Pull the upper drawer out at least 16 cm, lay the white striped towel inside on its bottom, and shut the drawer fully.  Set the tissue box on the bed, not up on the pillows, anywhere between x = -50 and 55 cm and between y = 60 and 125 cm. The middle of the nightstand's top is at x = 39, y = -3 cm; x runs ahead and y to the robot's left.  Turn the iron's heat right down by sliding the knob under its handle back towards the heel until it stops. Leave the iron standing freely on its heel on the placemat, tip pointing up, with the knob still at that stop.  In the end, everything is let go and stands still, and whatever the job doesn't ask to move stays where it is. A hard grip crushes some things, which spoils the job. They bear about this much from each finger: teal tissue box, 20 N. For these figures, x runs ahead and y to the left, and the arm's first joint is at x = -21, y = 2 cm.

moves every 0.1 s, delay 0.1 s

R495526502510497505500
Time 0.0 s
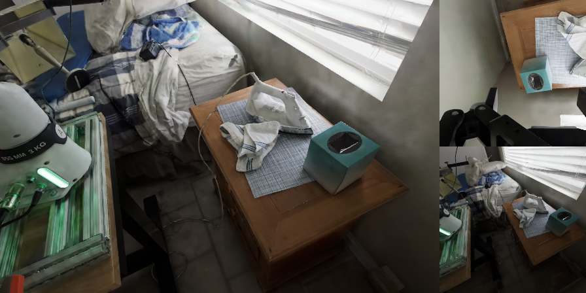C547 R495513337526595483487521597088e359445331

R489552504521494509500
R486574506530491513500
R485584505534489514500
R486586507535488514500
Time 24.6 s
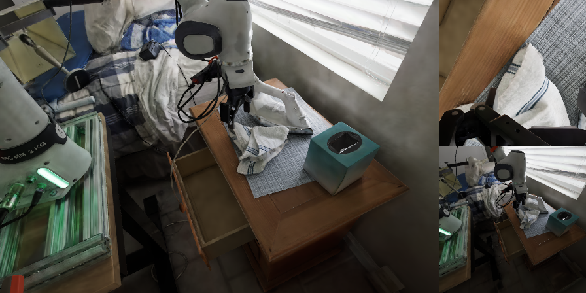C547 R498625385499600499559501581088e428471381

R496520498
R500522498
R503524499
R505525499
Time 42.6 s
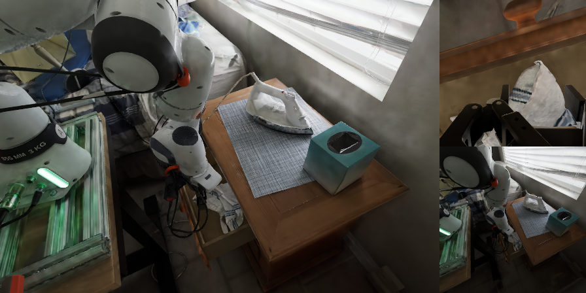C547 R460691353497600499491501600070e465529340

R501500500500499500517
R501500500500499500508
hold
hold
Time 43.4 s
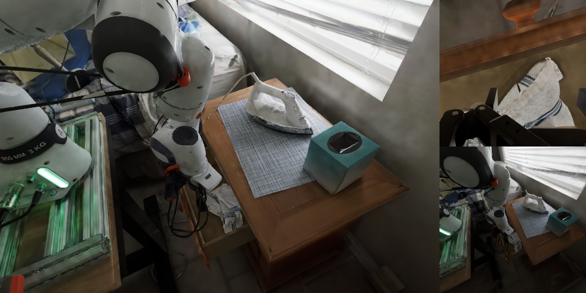C547 R460691353497600499491500600088e465529340

hold
R501489499500501501500
R501478498
R500467497500502501500
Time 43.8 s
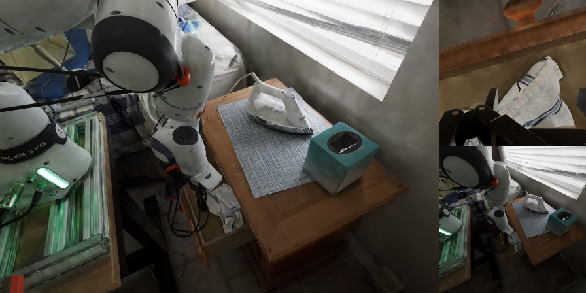C547 R461690353498600499490501600088e465527340

R498458496500503501500
R498450493500504501500
R498445490500504501500e495439498
R498438486500502503500e490428503
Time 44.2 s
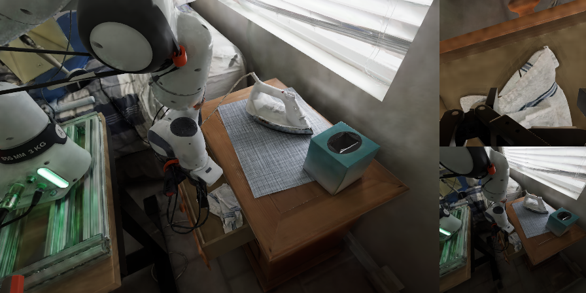C547 R463679352499600499490501599087e464516339

R496433484500499505500
R494431484500495508500
R493430484499493511500
R492435488497490515500
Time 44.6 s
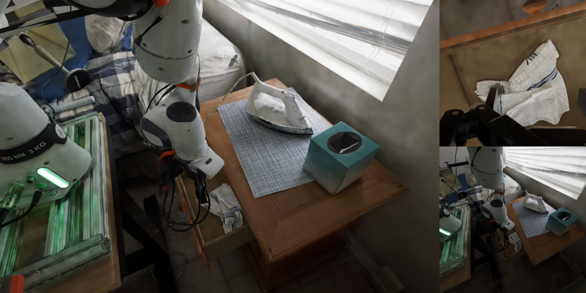C547 R464663347495600499485500599087e460498344

R492439493496489517500
R492443499495488519500e444441579
R491448503495488519500
R490464502495494514500
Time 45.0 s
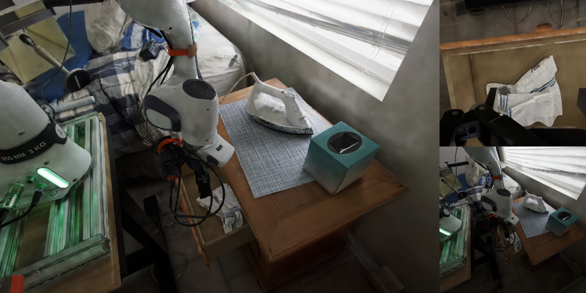C547 R464648345478597493470500595087e448480361

R490479498496499509500
R491490495498502505500
R492496494498503503500
R494497495499504503500
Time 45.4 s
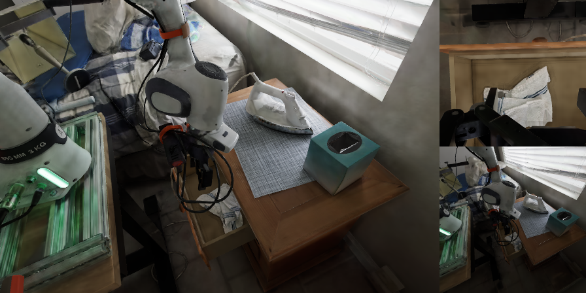C547 R462643345473596490466500594087e442475368

R495497498499504502500
R497498500499503502500
R499498502
R500498502
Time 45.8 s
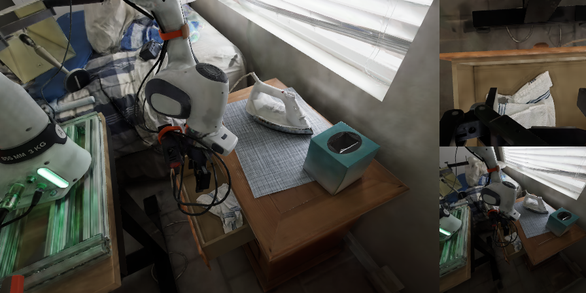C547 R461643344470595490468500595087e442475368

R501498502
R501499502
hold
hold
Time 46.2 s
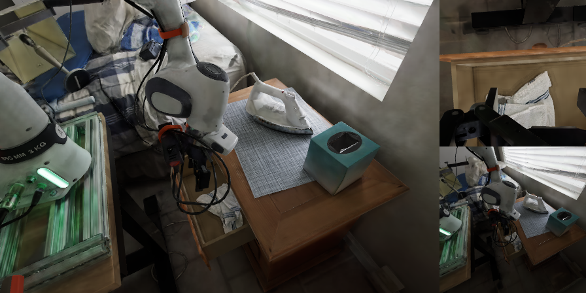C547 R461642344470595490469500595087e442475368

hold
hold
hold
hold
R499499499511498504469
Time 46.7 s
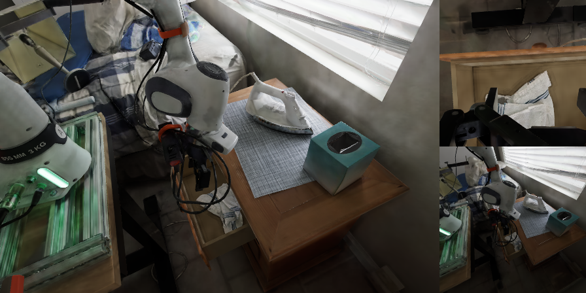C547 R461642344470595490469500595087e442475366

R498497499522496509469
R499494498532495513460
R504492495538495514460
R505493495540497512460
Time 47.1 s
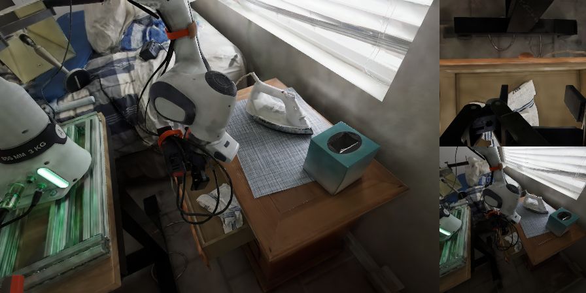C547 R457641344457590508467476591056e446474355

R503497497539499510460
R492508499537507505460
R484519499535514502464
R477531499533520500473
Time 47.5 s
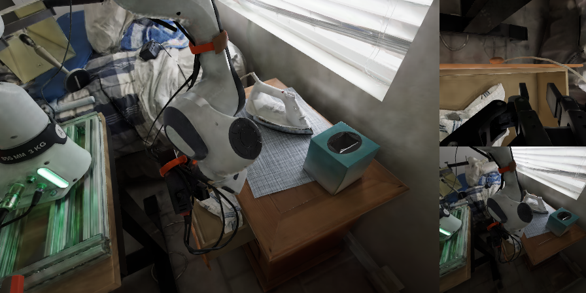C547 R456638340450578537474446580022e450476336

R474537498531524499483
R477547498527521497493
R482556498523517495500
R487564501518512494500
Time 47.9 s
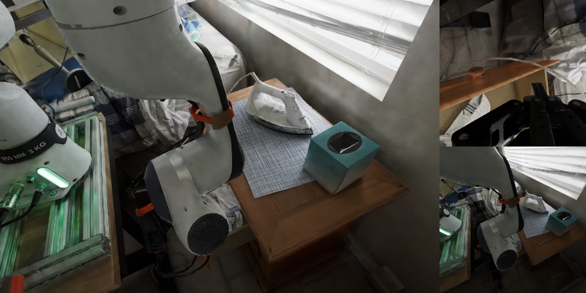C547 R445645337459563566491425566000e454488316

R490569503515509493500e503581446
R497569508512507490500e499578455
R504568511511507488500
R517559515508508485500
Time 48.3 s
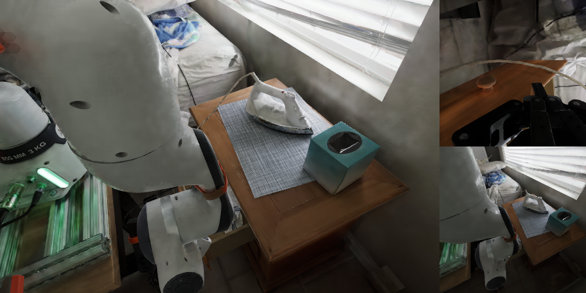C547 R439660335466554577494417556000e455505301

R528551519505510483500
R542539525503513480500
R552528528501516478500
R557520529501517478500
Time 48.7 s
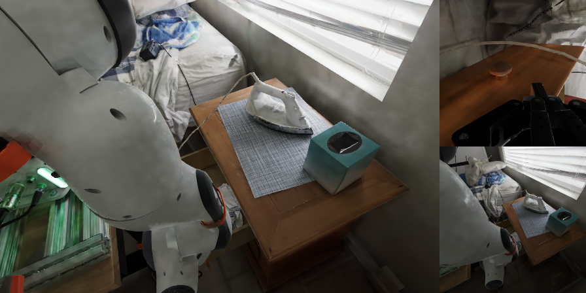C547 R444671340479553582488415551000e453518294

R563515530501519477500
R566513530501520478500
R566513530501520479500
R565513530501520481500
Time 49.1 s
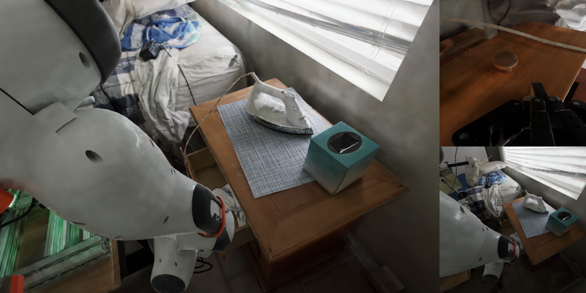C547 R460674349505553585479418553000e449522288

R565514530501520483500
R562514528501519485500
R559514527500517486500
R550513521499513489500
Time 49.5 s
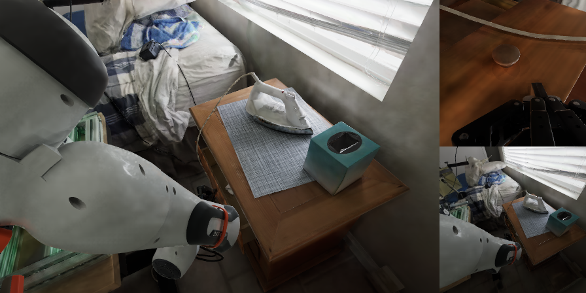C547 R473674355523549584477419554000e446527284

R542513517499510492500
R535512513498507495500
R532512511498505497500
R525511508497505498500
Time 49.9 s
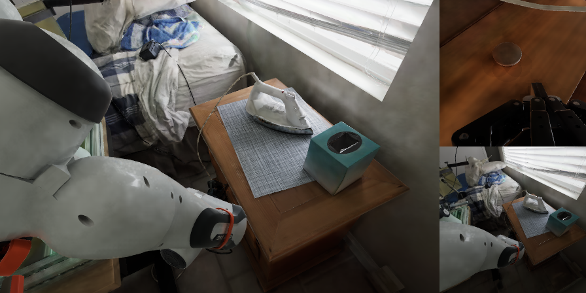C547 R484675360531546583475420554000e445532284

R519511506497504498500
R514511504497504499500e504510506
R511511503497504499500e503509506
R510510503497503499500
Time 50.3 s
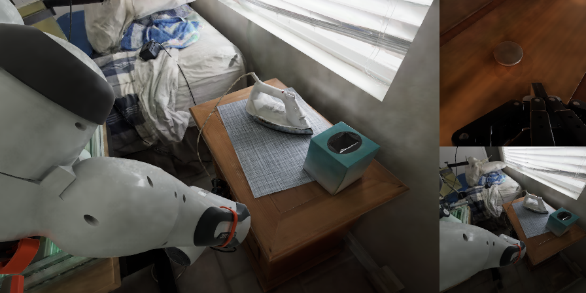C547 R486675361533546583476420554000e445533284

R510510503497503499500
R510509503497502499500
R510508503498502499500
R510507503498502498500
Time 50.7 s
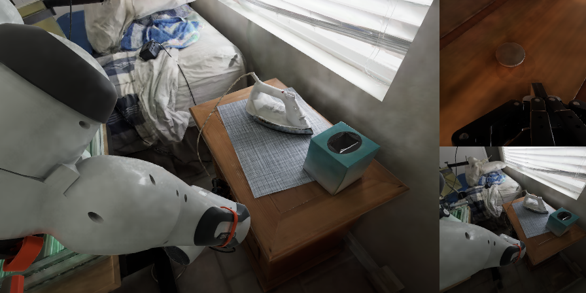C547 R486676361533547582476420555000e445533284

R510506503
R510505503
R510504503
R510503503
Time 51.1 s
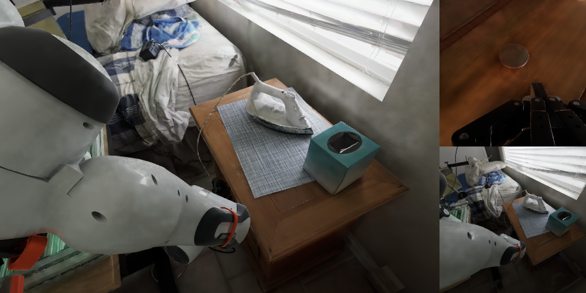C547 R486677361534548581476421556000e446534285

R509501503
R509500503
R509499503
R509499503
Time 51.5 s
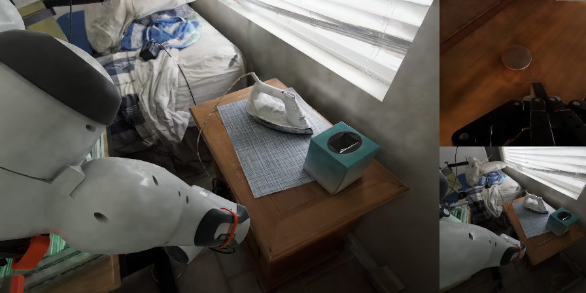C547 R486678361534548581476421557000e446534285

R509499503
R509499503
R509499503
R509499503
R496491490499497502500
R483483478498493505500
R471473466496488508500
R457465458495484512500
R450450460494482515500
R448438466493480516500
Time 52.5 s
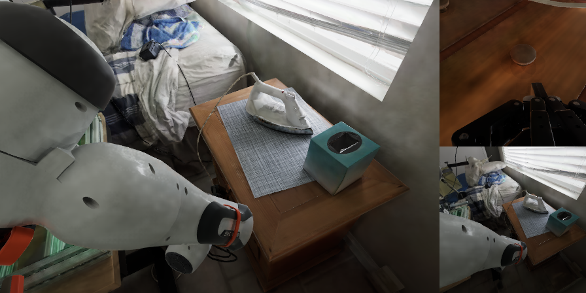C547 R484676353526553581474423559000e447527286

R452424474491479517500
R456414480489479518500
R466406485484481517514
R474400488480483515512
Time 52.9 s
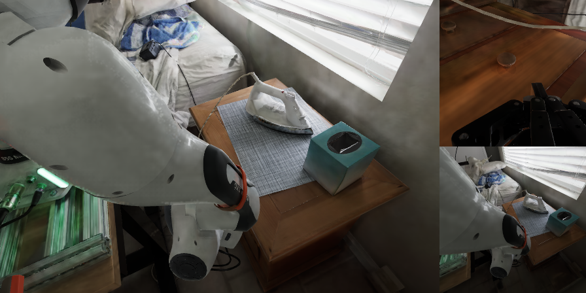C547 R478660345506562578472426561002e450504294

R485395492476486512526
R493394492472489509517
R499395491470492507533
R501397489469495506525
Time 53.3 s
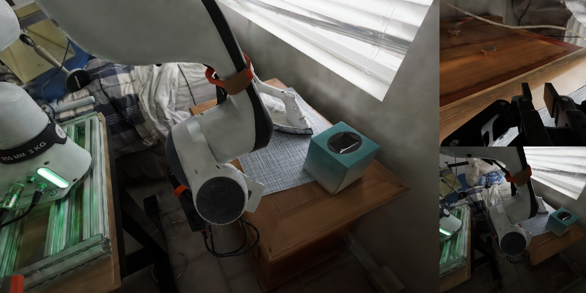C547 R484633346490576564467437570026e445476314

R506408486472504506524
R511420482475512506515
R518437478481525506505
R524452475486534507500
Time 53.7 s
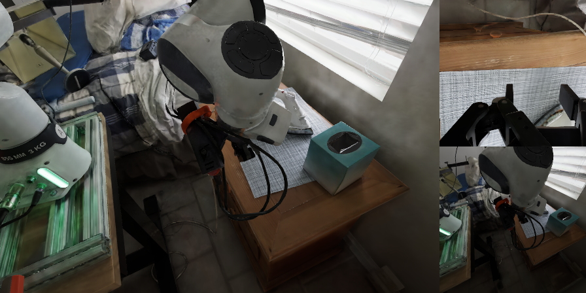C547 R497603348491591541472458586055e429455331

R529463473489540508500
R536468472490543508500
R542473474490544507500
R546477476491544507500
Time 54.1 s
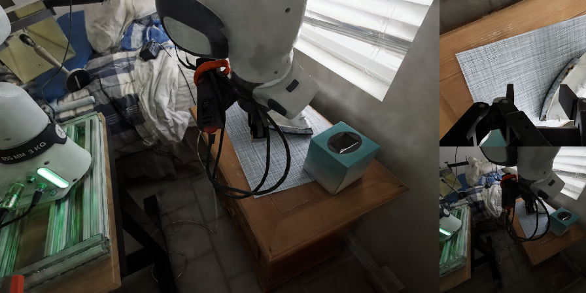C547 R509592346501593537505463593054e423451334

R550488476491545507500
R554500475491545507500
R559515473491545507500
R563526472490545507500
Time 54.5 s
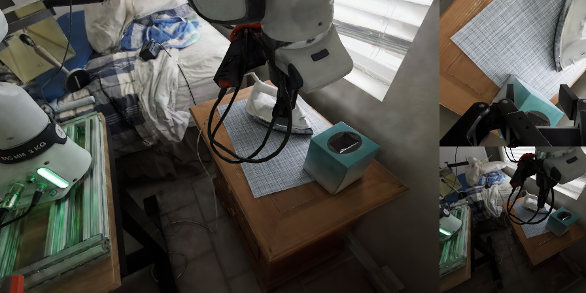C547 R529584344513595527549470581054e427454337

R560535472491542506500
R557539472491539506500
R541546472493529505500
R527551472493521504500
